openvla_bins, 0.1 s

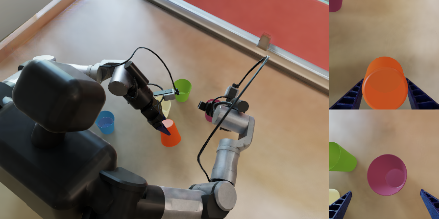R 201 4 1367, -4 -18 98, 90 41 11, 103. L 13 70 1322, 60 62 50, 9 57 -82, 63. Camera 1300, 0 -51 -86

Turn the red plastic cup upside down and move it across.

128 128 130 125 134 115 255 127 131 129 139 128 137 141
